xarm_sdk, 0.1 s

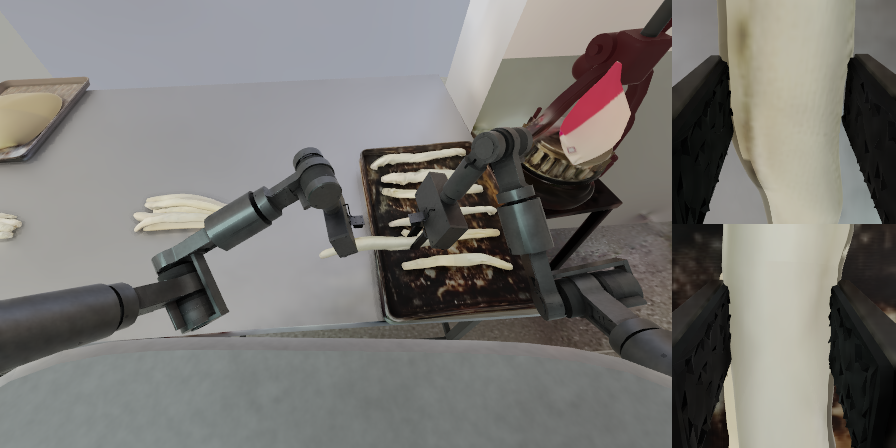R 492 -197 149, -2 24 -97, 100 9 0, 28. L 483 -28 145, 6 -27 -96, -98 -19 -1, 32. Base. Camera 63 -2 808, 59 2 -81, 1 -100 -1
right.set_servo_cartesian([492.1, -196.7, 148.8, -179.9, -13.9, 95.1])
right.set_gripper_position(249)
left.set_servo_cartesian([483.1, -27.7, 144.5, -179.7, -16.2, -79.0])
left.set_gripper_position(292)
base.move(0.0, 0.0, 0.0)

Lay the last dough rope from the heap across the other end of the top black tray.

right.set_servo_cartesian([492.1, -196.8, 148.7, -179.8, -13.9, 95.1])
right.set_gripper_position(229)
left.set_servo_cartesian([483.2, -27.8, 144.6, -179.7, -16.2, -78.9])
left.set_gripper_position(274)
base.move(0.4, -9.5, -1.0)
